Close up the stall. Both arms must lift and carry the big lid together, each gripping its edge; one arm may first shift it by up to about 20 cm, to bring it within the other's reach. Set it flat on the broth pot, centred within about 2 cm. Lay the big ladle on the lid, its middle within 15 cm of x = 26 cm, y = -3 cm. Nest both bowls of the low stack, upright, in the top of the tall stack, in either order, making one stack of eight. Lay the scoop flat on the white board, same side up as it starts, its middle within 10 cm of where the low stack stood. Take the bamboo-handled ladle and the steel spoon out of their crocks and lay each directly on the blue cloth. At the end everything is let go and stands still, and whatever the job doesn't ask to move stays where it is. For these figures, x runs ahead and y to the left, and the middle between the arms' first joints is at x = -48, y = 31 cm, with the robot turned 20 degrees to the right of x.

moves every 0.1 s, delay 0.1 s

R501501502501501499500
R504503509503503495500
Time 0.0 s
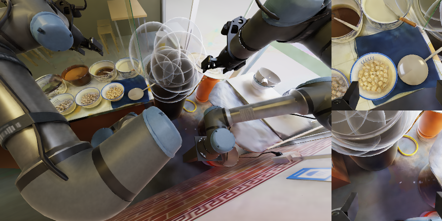C560 R560581351500588547600502497088 L412581381501587549600500498088

R508505519507505488500
R512506530511507481500
R516505538515508475500
R519503544517509471500
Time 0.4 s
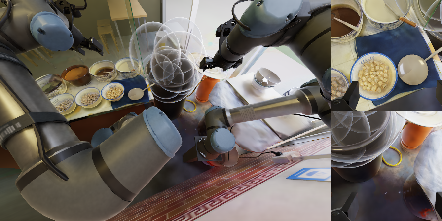C560 R563583358517582555599486490088 L412581381501587549600500498088

R520500548519507466500
R518497550519505463500
R513495552517501459500
R506496554514497458500
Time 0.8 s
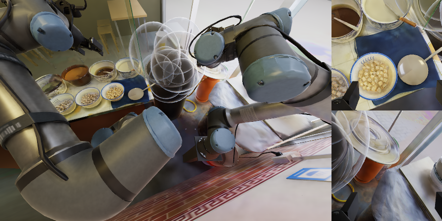C560 R570583376551552568583450475088 L412581381501587549600500498088

R498501555510493457500
R491510555506489458500
R486522554500486459500
R484537552495484462500
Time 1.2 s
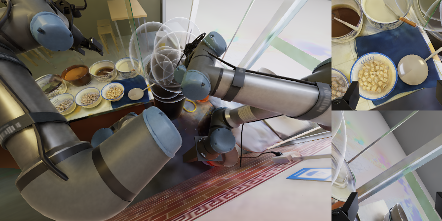C560 R569584396561512578549417474088 L412581381501587549600500498088

R486551548489484466500
R489564542485485471500
R495570533482486475500
R500573525481488480500
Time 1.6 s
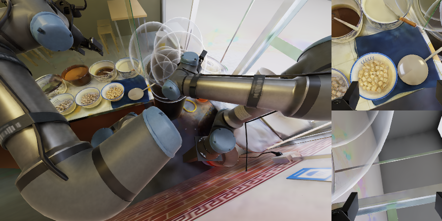C560 R565599411548500588517402490088 L412581381501587549600500498088

R505569516481490484500
R507561510483493488500
R507547505486495491500
R506530502491497495500
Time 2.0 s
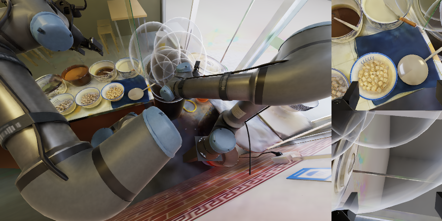C560 R566626418537513592494402517088 L412581381501587549600500498088

R503513500496499498500
R501504500
hold
hold
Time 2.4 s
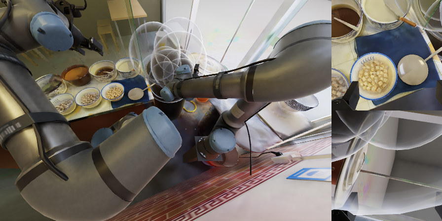C560 R567632418536517592490403522088 L412581381501587549600500498088

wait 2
R502503504
R510513514499503503500
R523527529499506506500
R538541543499509510500
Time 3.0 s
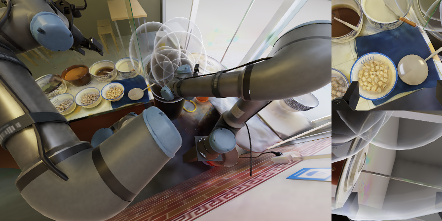C560 R569634421537519591492403523088 L412581381501587549600500498088

R554553552499511511500
R570562557499512513500
R584569556501513513500
R594570548502512513500
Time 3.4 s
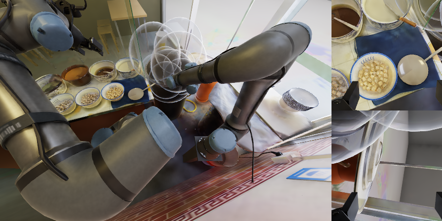C560 R589654440546526585510403524088 L412581381501587549600500498088

R596568538503512511500
R591561527503510510500
R575549517503508507500
R549531508502505505500
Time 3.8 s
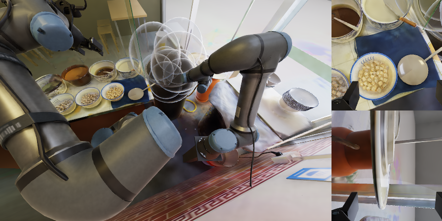C560 R623677453554529579526405518088 L412581381501587549600500498088

R522514503501502502500
R505503500
hold
hold
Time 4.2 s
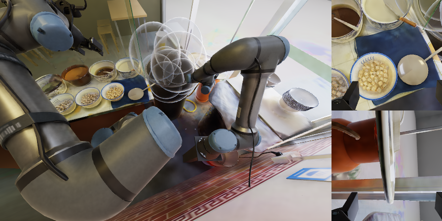C560 R631683454555530578529406515088 L412581381501587549600500498088

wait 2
L503501501500501499500
L511504505500504497500
L524507511500509492500
L538511517499513488500
L551512520499517484500
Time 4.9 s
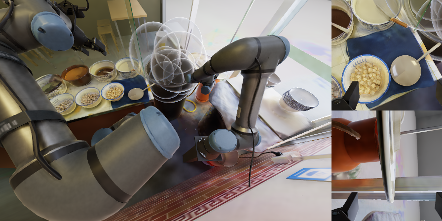C560 R632683454555530578529406516088 L417583384510587548599494491088

L562512522499520481500
L572510521500522477500
L581507520500523474500
L587502517500523471500
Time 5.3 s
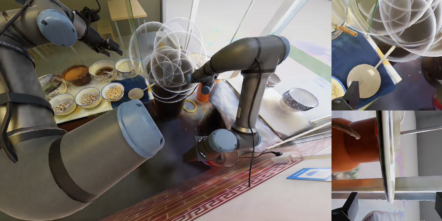C560 R632683454555530578529406516088 L440587391543581541589469467088

L590498514499522469500
L591493512498520467500
L590489511497518466500
L586486512496515466500
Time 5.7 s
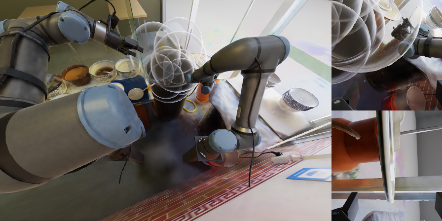C560 R631683454555530578529406516088 L473587396579556523559438448088

L582487513494511467500
L577489515492507469500
L572494517491503471500
L566499520490500474500
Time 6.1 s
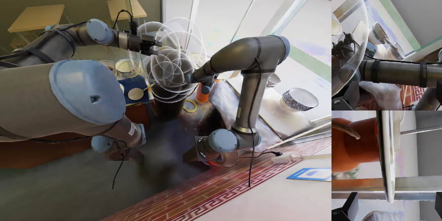C560 R631683454555530578529406516088 L503582400598520508521417449088

L562507522488497477500
L558516523487495481500
L554523523487493485500
L550529521488492489500
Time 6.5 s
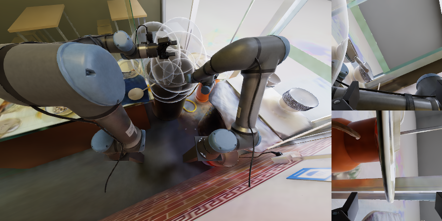C560 R631683454555530578529406516088 L525586408599494511498407462088

L545533518488492493500
L539535515489492495500
L533534512491493498500
L527530508493494499500
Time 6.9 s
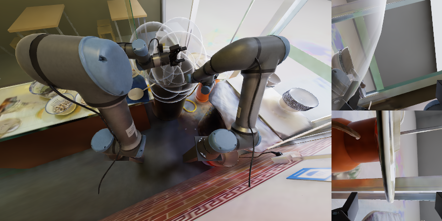C560 R631683454555530578529406516088 L541597414597487523493403476088

L520524505495496500500
L512515503497498500500
L505506501
L501501500
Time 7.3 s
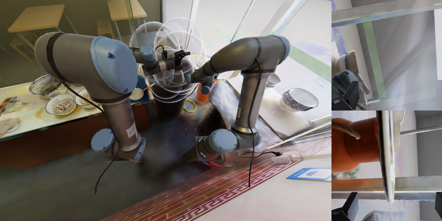C560 R631683454555530578529406516088 L547605416595488528493402482088

hold
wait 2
L502500505499499500500
L505501519498496500500
L511505540496492499500
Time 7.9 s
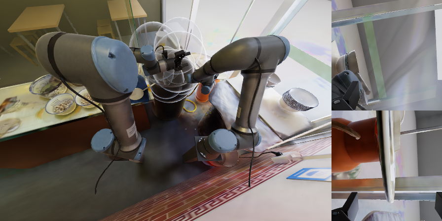C560 R631683454555530578529406516088 L548605417595489529494402482088

L516511559495488500500
L521520573493484500500
L523529583492481502500
L525541586490479504500
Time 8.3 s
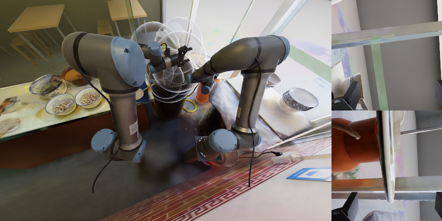C560 R631683454555530578529406516088 L554610439589491544496401488088

L525550585490479507500
L524561578490478509500
L521567569491478510500
L518571556491479512500
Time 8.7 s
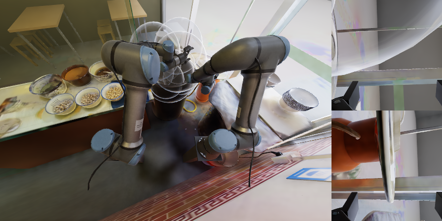C560 R631683454555530578529406516088 L563628468574505567506400501088

L514570544492482513500
L511565532493484513500
L507556522495487511500
L504544513496490509500
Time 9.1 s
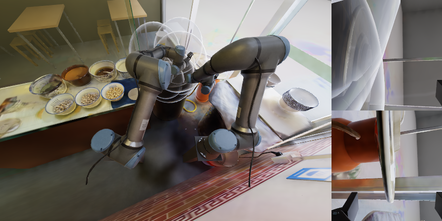C560 R631683454555530578529406516088 L568652484555522581520403513088

L502528507497494506500
L501514502499497503500
L501505500
L500503499
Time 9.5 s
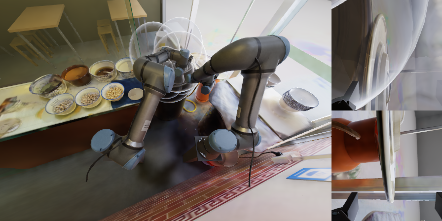C560 R631683454555530578529406516088 L568661487547528584526405517088

hold
hold
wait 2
R504504504500500500481
R507507507500500500481
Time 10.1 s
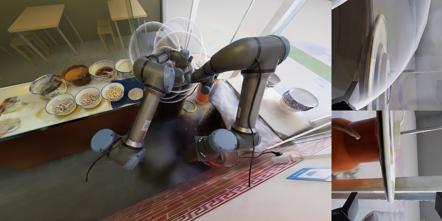C560 R631683454555530578529406516087 L568661487547528584526405517088

R511510510500500500460
R511510510499500499469
R511510510499500499473
R510509511499500499487
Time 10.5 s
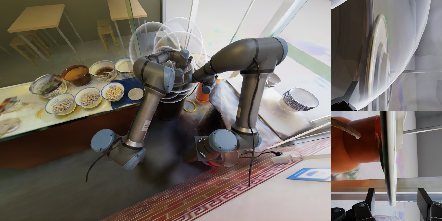C560 R635686457555530578529406516046 L568661487547528584526405517088

R510509511
R510508512
R510507512
R510507512
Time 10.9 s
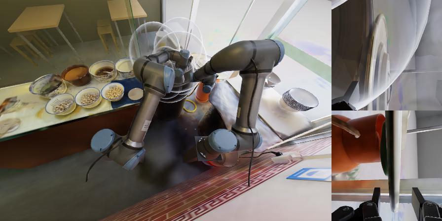C560 R638688462555530578528406516039 L568661487547528584526405517088

R510506513
R510507512
R507505508500500500461
R504504503500500500461
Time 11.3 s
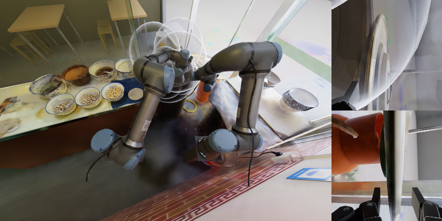C560 R641690466555530578528406516038 L568661487547528584526405517088

R501502500500500500463
R501502500500501500478
R501502499500501500483
R501502499500500500483
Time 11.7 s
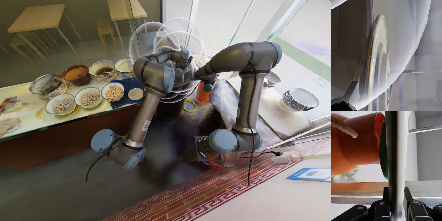C560 R642690467555530578529405516017 L568661487547528584526405517088

R500501499499500500483
hold
hold
hold
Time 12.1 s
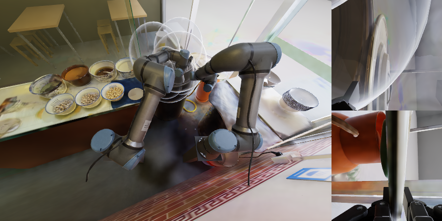C560 R642690466555530578529406517018 L568661487547528584526405517088

hold
R497496498
R495491496
R490487492
R487486490
R484486487
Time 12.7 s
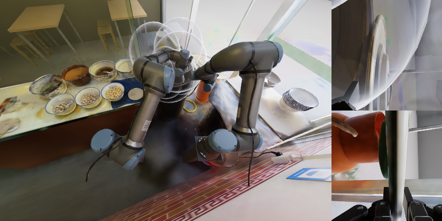C560 R640688464556530577528406517017 L568661487547528584526405517088

R484486487
R486487488
R488489491
R493493495
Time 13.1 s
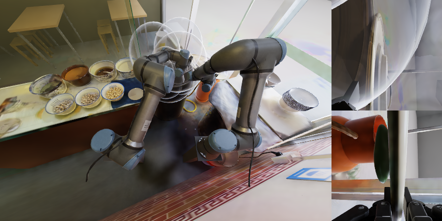C560 R635684460556530577528406517015 L568661487547528584526405517088

R496496498
R499498500
R499498501
R499498501
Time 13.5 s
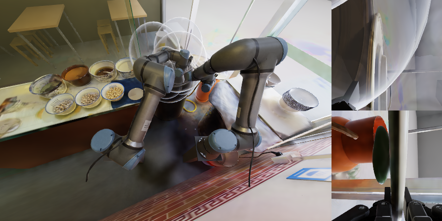C560 R634683459556530577528406517015 L568661487547528584526405517088

R499498501
R499498501
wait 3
L501506501499500500481
L502511502499500500481
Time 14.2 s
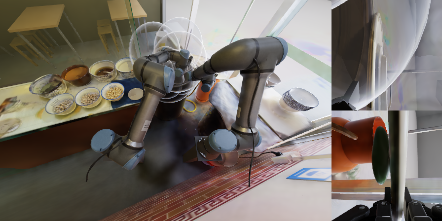C560 R633683459556530577529406516015 L568661487547528584526405517087

L503516503499500500482
L503519503499500500479
L503519503500500499480
L503518504500500499482
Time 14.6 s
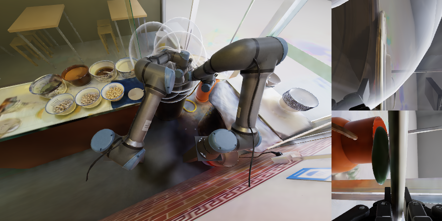C560 R633683459556530577529406516015 L569665487547529584526405518067

L504517505500500500490
L505517507499500500491
L506513510499500500492
L506511512
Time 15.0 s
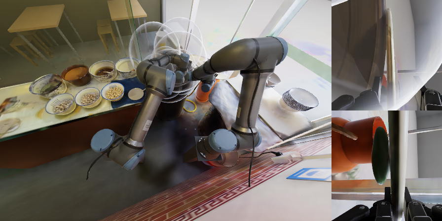C560 R633683459556530577529406516015 L571671490547528584525405518040

L507509513
L507509513
L507508514
L507508513
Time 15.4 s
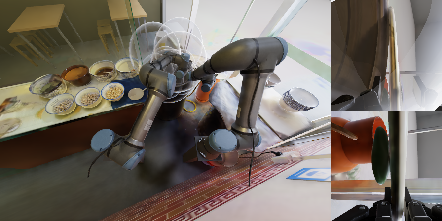C560 R633683459556530577529406516015 L574673494547528584525405518040

L505507508500500500460
L502505503500500500460
L500504500500500500463
L499504500499500500479
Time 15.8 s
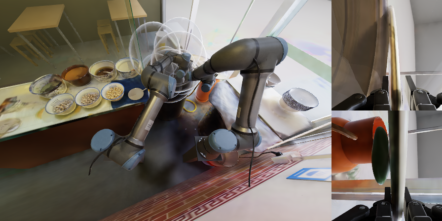C560 R633682459556530577529406516015 L575674497547528584525405518017

L500503500499500500488
L500503500499500500488
L500501500500500500488
hold
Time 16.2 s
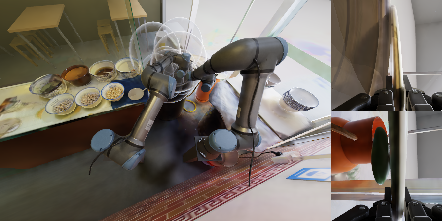C560 R633682459556530577529406516015 L575674497547529584525405519013

hold
hold
hold
R502495500502499498490 L501496501502500500490
R503491501503499496490 L502491502503500499490
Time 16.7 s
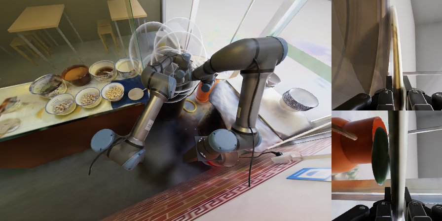C560 R633682459556530578528405516015 L575674497547528584525405518013

R504484503504499495490 L504485503505500498490
R506483503503500495490 L506480503505500497490
R507478503503500496490 L507475504505500497490
R508476504503500496490 L507473504504500498490
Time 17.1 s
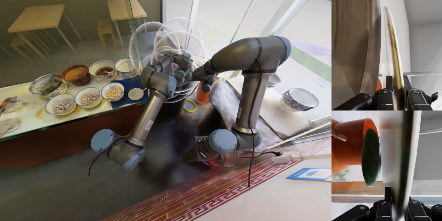C560 R634678460556524579523403513014 L576670498547523585523404514013

R500472500503497498490 L496469494503499498490
R492471497502494498490 L484468484502497498490
R482468492502490499490 L471465470501495497490
R478465493503488498490 L465462466502493497490
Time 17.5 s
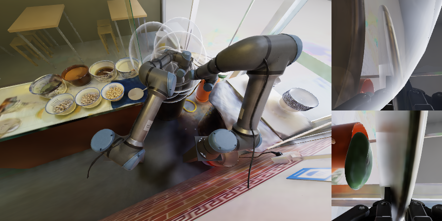C560 R633668460553520582519403512015 L573662494546520587520403512014

R475463492504486499490 L462460461502493497490
R474462494504486498490 L462459461502492497490
R474462494503486499490 L464460461502493496490
R473461496503486498490 L464461462502492496490
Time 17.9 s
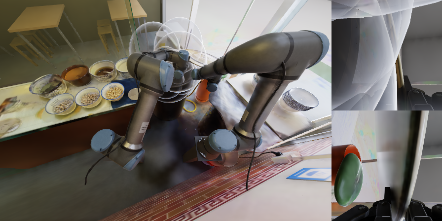C560 R624656457538516591515402511015 L559649481538518591516402512014

R472461496503485498490 L466460462503493496490
R471461498504485498490 L466460462502492496490
R470461499503484498490 L467461461503493496490
R468461500503484499490 L466461461503492496490
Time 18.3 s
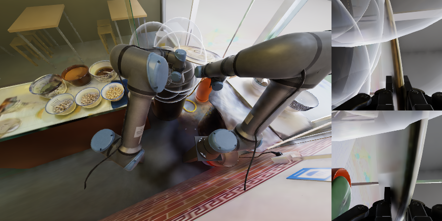C560 R614642456521512597511401510015 L546636467529514594511401512014

R473466501503486499490 L473467467503494497490
R477470502503489499490 L478471474502494497490
R488483502502494499490 L490483487502497498490
R494491502 L496491495
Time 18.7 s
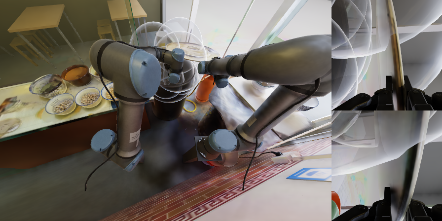C560 R605631456505510599508401509015 L536626456522511597506401510014

R500498501 L502496500
R500498501 L502497500
L502497500
L502497500
L502497500
L502497500
R496501502501498500490 L498500496
R492503502501497500490 L495503492501499499490
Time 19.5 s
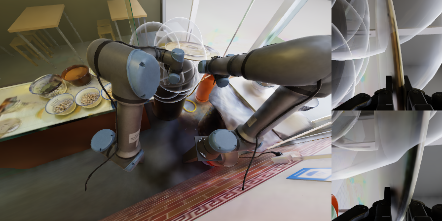C560 R604630456504509600508401509015 L535625455521511597506401510014

R488505503502495499490 L492505489
R488507502501495499490 L492504490501497499490
R488507502501494499490 L492504490501498499490
R489507501501495500490 L492504490502497498490
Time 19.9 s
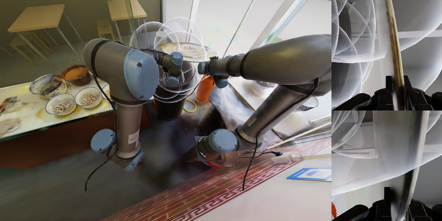C560 R600632457498508600506401508016 L532628452519510598505401510014

R488507501502495500490 L492504489502498498490
R491505501501496500490 L494502492
R491506502501496499490 L495502493501499499490
R491507502501496499490 L495504493502498499490
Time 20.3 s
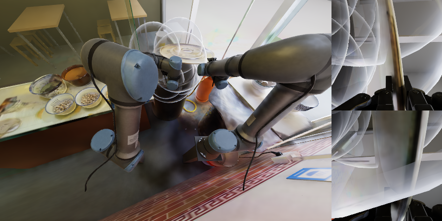C560 R597634457493507599506400507016 L528631448516509598504400509014

R489509503501496499490 L493507492502498498490
R489510503501495499490 L493507491502498498490
R488510503501495499490 L493507491
R488509503501495500490 L493506492502498499490
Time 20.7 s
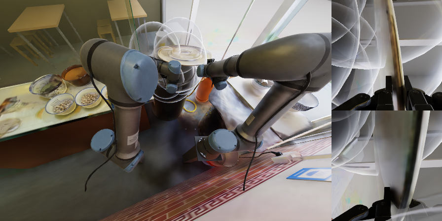C560 R593637458487506599504400507016 L526634445514508599502400508014

R489509503501496500490 L493506492502498499490
R491508502501496500490 L495504494501498499490
R491508502501496499490 L495507494501498499490
R491509502501496499490 L495507494
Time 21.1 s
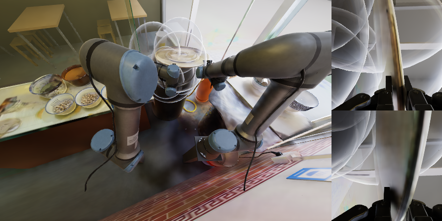C560 R589640459482505598504400506016 L523637442511507599502400507014

R489511503501496499490 L494510493502498498490
R488511503501496500490 L494511493
R488511503501496500490 L494511493502497498490
R488511503501495500490 L494511493
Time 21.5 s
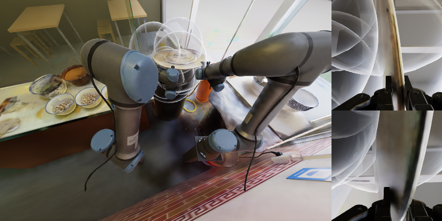C560 R586644459477505597503400505017 L520641440509506599500400506014

R488511504501495499490 L494511493501497499490
R491507503501497499490 L496507496
R492507503501497499490 L497507496
R491508503502497500490 L496509496502499499490
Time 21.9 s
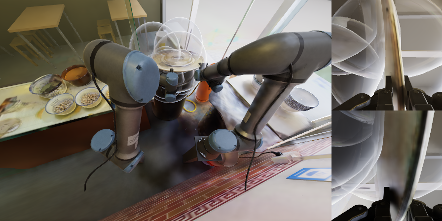C560 R582648460473504596502400505017 L518645437506505600499400505014

R489513503501496500490 L495513495
R489512503501496500490 L494512495502498499490
R489513503501496499490 L495512494
R488511504501495499490 L494512494501498499490
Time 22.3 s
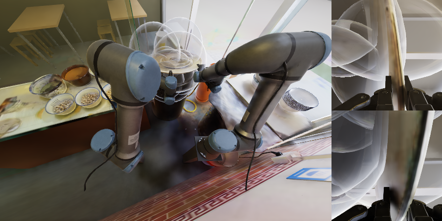C560 R579652461468503595501400504017 L516650435504504600499400504015

R489511503501496499490 L495512495501498499490
R489511503501496500490 L495512496501498498490
R490513503501497500490 L495513496501498499490
R489514503501496500490 L495514496
